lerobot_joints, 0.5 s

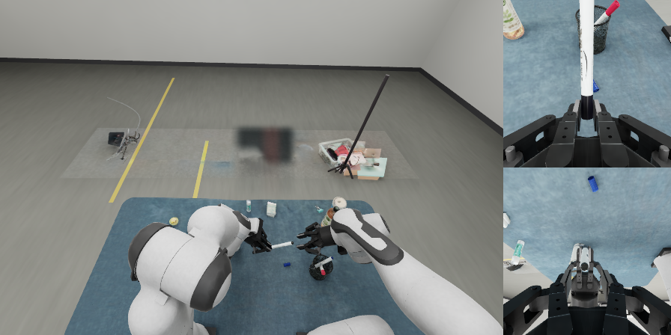R joints 14 -34 -26 -164 39 126 20, 341 -168 248, 10 70 -71, -99 13 -1, 37. L joints -80 5 55 -148 -79 133 95, 362 -37 131, -9 -70 -71, -99 13 0, 14. Camera -81 51 1124, 69 1 -72, 5 -100 3
{"right_j1.pos": 14.3, "right_j2.pos": -33.7, "right_j3.pos": -25.8, "right_j4.pos": -163.5, "right_j5.pos": 39.3, "right_j6.pos": 125.9, "right_j7.pos": 19.8, "right_grip.pos": 44, "left_j1.pos": -79.5, "left_j2.pos": 5.0, "left_j3.pos": 54.8, "left_j4.pos": -148.4, "left_j5.pos": -79.4, "left_j6.pos": 132.7, "left_j7.pos": 94.7, "left_grip.pos": 17}

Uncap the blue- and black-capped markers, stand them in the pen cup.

{"right_j1.pos": 18.9, "right_j2.pos": -28.0, "right_j3.pos": -26.2, "right_j4.pos": -163.9, "right_j5.pos": 47.0, "right_j6.pos": 129.7, "right_j7.pos": 13.7, "right_grip.pos": 44, "left_j1.pos": -79.4, "left_j2.pos": 4.9, "left_j3.pos": 54.8, "left_j4.pos": -148.4, "left_j5.pos": -79.3, "left_j6.pos": 132.6, "left_j7.pos": 94.8, "left_grip.pos": 0}
